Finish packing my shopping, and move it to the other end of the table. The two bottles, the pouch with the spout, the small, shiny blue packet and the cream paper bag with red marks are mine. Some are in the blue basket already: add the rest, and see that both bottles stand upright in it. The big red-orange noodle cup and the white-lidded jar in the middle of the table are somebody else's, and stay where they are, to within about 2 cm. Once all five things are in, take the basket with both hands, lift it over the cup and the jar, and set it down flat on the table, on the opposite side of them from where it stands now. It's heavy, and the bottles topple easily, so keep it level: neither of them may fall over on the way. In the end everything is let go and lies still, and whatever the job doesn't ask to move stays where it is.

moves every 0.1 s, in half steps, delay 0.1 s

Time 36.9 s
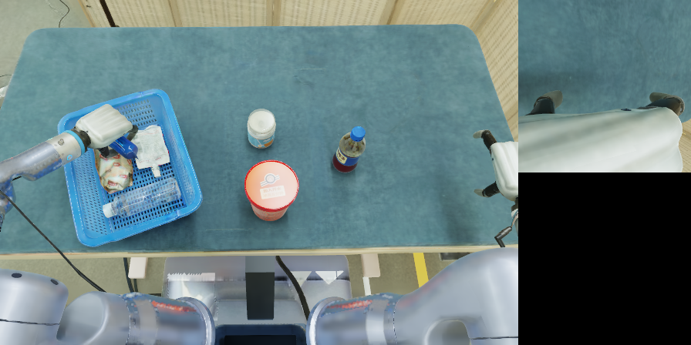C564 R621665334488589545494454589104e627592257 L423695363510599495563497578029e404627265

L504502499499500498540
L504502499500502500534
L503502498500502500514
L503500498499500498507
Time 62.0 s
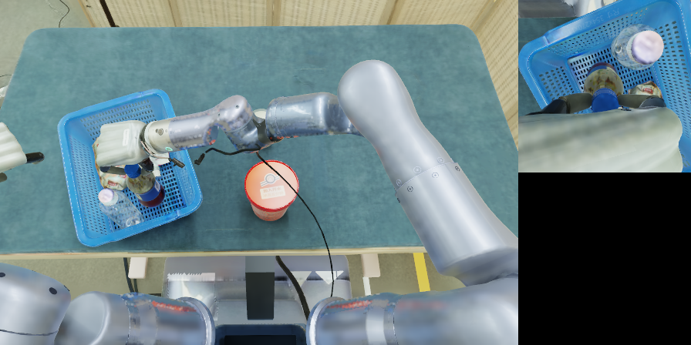C564 R442668332500600491400500500029e542588314 L390658329495600508585500552051e391574274

R501516502
R501516502
R500514500
R501508502500498500534
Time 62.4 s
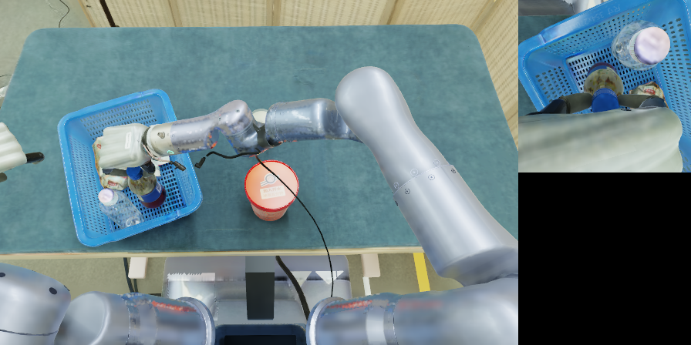C564 R442671332500600491400500500029e542591314 L390658329495600508585500552051e391574274

R501502502502498499534
R501502502502500499520
R503504501502500499506
R504506502
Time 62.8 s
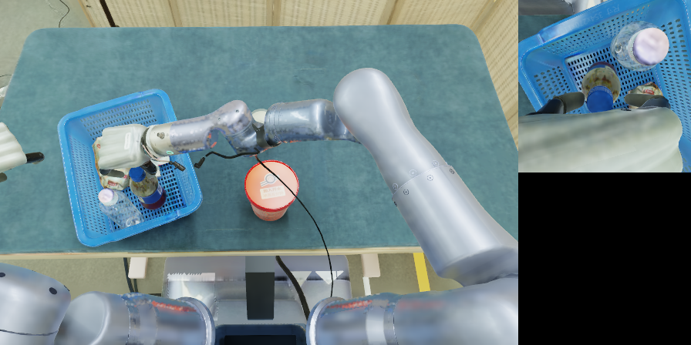C564 R442671332500600491400500500048e542591314 L390658329495600508585500552051e391574274

R504506502
R503504501
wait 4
R500478500 L512502496502504499500
R501454502 L526504492502506496500
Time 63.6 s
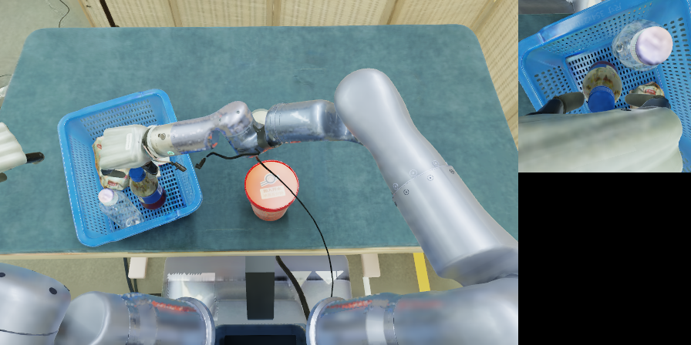C564 R443671332500600491400500500049e542591314 L390658329495600508586500552051e391574274

R507442514502500503500 L535508488503506493500
R518444522505500507500 L534508489504504495500
R530462533507498510500 L534516489504504495500
R540480543509498513500 L532520490502504496500
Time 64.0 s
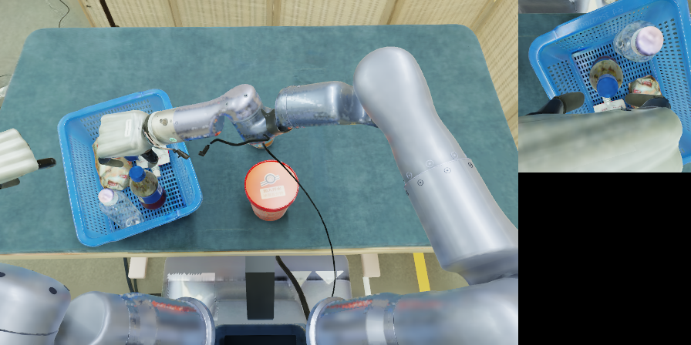C564 R445661335497600494400497499049e547585316 L397659327498599511588496548051e391574274

R545500544510500510500 L531526488501504494500
R543510541510500510500 L529528489501504494500
R539522536510498508500 L526532489502504496500
R536530534509500503500 L523534491
